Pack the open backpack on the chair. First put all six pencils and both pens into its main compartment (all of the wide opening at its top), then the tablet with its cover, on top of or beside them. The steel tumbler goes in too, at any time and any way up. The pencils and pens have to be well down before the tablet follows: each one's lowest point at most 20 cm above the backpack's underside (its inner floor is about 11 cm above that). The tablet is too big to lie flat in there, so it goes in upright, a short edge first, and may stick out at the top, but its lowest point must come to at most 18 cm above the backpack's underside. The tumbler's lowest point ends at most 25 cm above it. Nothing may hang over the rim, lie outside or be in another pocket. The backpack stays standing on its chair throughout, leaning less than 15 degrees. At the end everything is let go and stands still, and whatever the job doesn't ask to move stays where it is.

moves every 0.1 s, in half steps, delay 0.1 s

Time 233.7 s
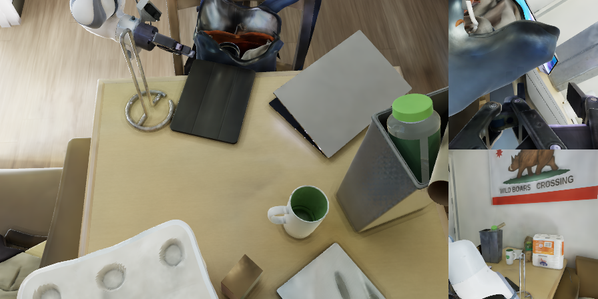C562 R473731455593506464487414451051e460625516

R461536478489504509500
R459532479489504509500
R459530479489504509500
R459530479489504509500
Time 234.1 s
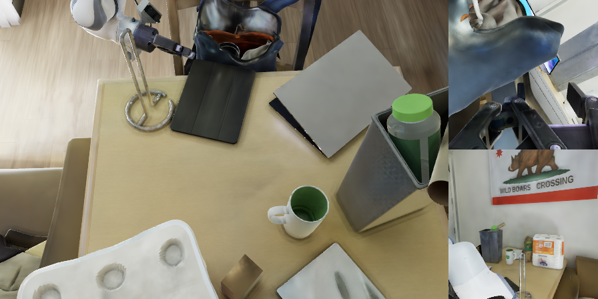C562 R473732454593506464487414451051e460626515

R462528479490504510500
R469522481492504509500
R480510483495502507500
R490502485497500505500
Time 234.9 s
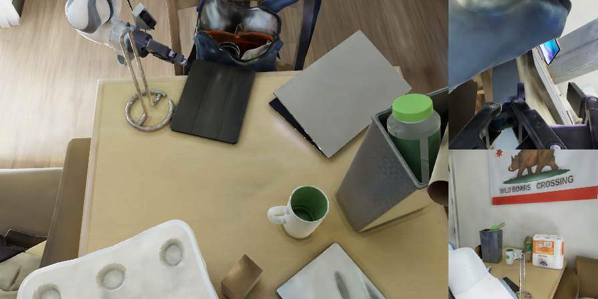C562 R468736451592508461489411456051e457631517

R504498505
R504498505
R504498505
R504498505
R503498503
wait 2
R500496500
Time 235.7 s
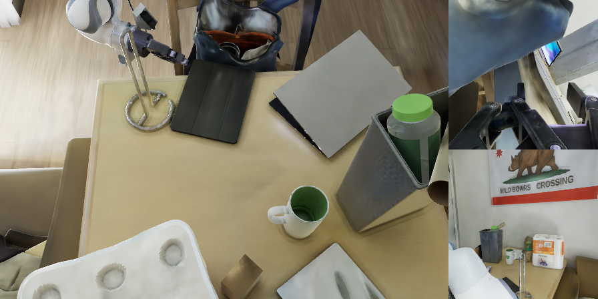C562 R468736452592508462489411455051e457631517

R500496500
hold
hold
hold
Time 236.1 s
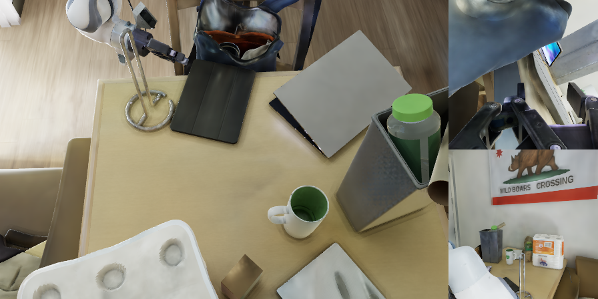C562 R468736452592508462489411455051e457630517

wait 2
R511502491
R523504486
R532506482
R538504477
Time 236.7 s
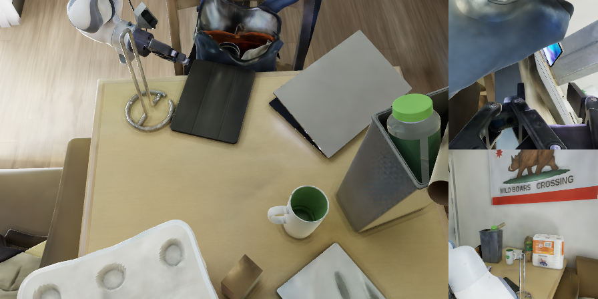C562 R470736452592509463490412454051e458630516

R528502477
R525500477
R521498478496506498500
R519498479496506498500
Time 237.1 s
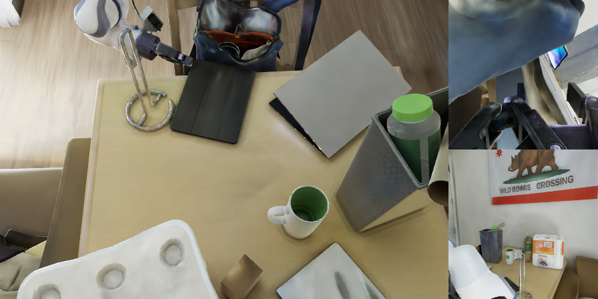C562 R475737450593509464491412454051e460629515

R513496481496506498500
R513496481499506498500
R515496480499506498500
R516496479497506497500
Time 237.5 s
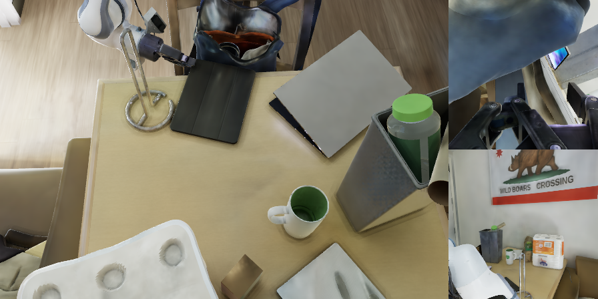C562 R477738449593510464491412454051e461629514

R519496479497506497500
R513498481496506498500
R508498485497506500500
R504496486497506500500
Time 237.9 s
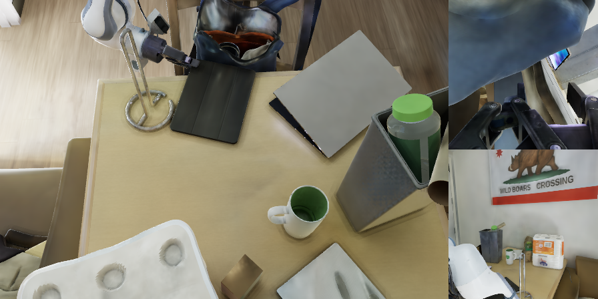C562 R479738448593509463491412454051e461629513

R500494487496506498500
R500494487496506498500
R500494487497506497500
R500496490
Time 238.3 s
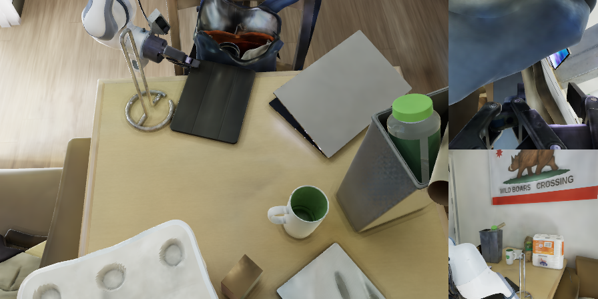C562 R480738447592509462490412454051e462628513

R499496493
R497498497
R496498498
R497498500
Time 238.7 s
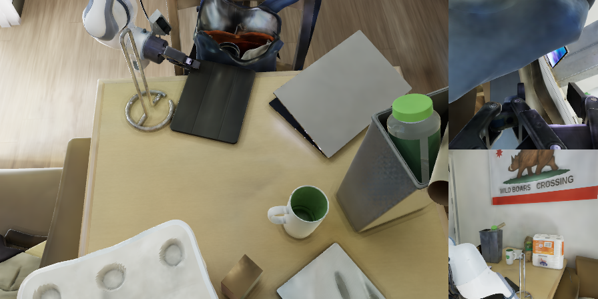C562 R480738446592509461489411455051e462628513

hold
hold
hold
hold
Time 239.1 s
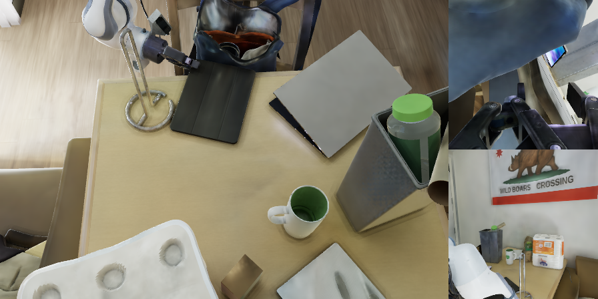C562 R480737446591508460488411455051e461628514

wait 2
R499484498
R499468496498498501500
R498452494
R498438494
R499428493498502501493
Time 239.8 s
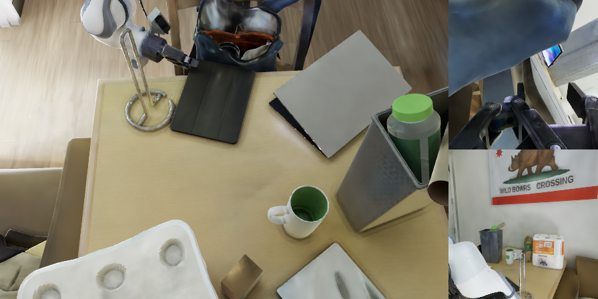C562 R479735445591508460489411456051e461627514

R500414490500504503493
R500404484501512504491
R499396477504518507500
R500392472506524508491
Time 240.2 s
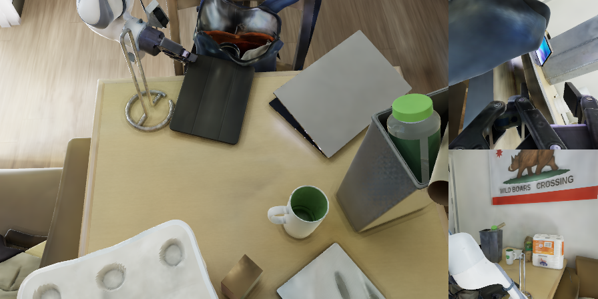C562 R478727444590511457490410457042e463617516

R503386466508528509495
R507390461512530511493
R510394455515532511500
R511406454522534511500
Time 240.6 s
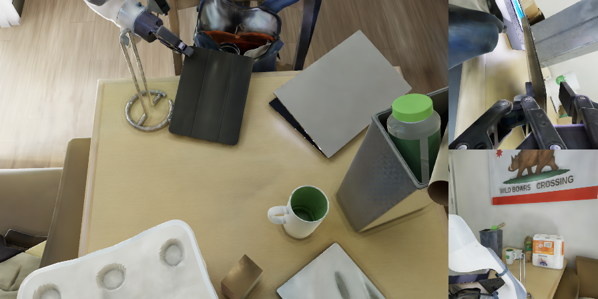C562 R475715440582517446490410457033e468602520

R511416454526536510500
R511426457529536510500
R510430455530536511500
R509432454530536511500
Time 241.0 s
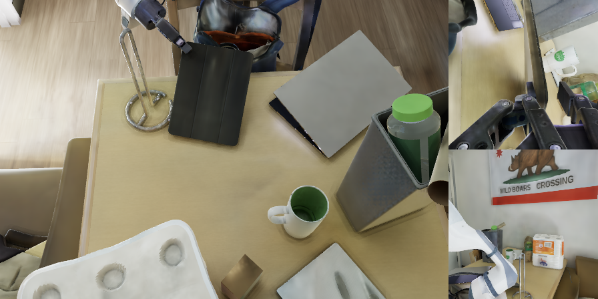C562 R475707434570531435489415448032e478588526

R509432451531536513500
R508432450530534514494
R508432447530534514494
R508434441530532514500
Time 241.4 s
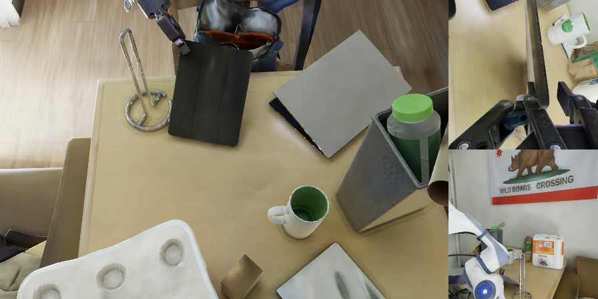C562 R474701430554548431487424436027e489578532

R507436437531530513500
R506440432531528513500
R505444431534526513500
R500448425534524516500
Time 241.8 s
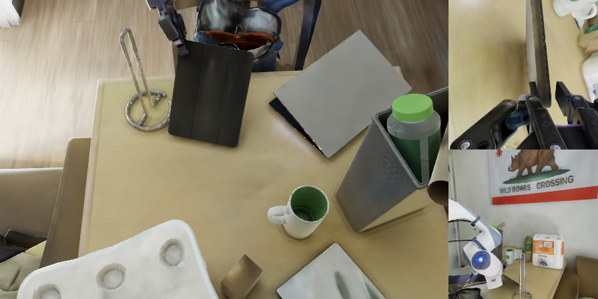C562 R473695424538565434483435426026e497573536

R498450419534522516500
R495454413534522516500
R494458411534522519500
R494466411537520519500
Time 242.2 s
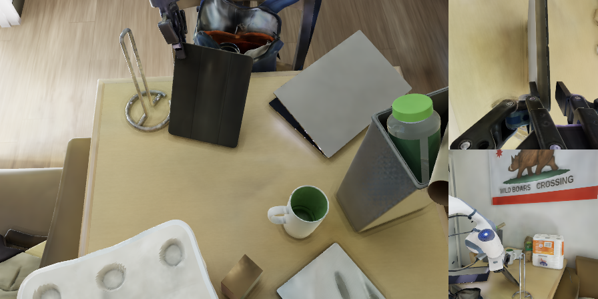C562 R472689417524580445481448417026e502572535

R496474410538518518500
R497484409541516518500
R497492409544514515500
R503498409545512517500
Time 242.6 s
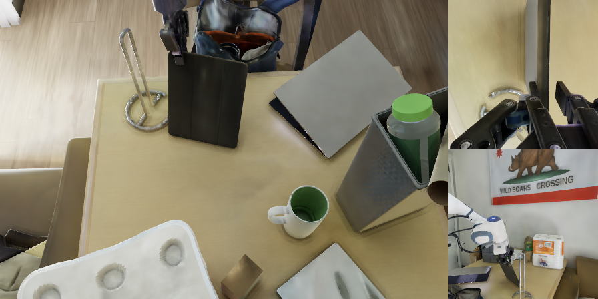C562 R473684408512590459478462410026e506575531

R507502408546512521500
R520506411542510520500
R526508419537508519500
R527510429531506519500
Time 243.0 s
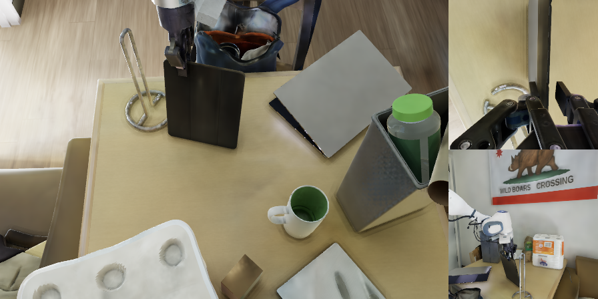C562 R476682399505597477476479405026e510581521

R514510444524504516500
R513508456517502514500
R510506465513502510500
R512504474512502508500
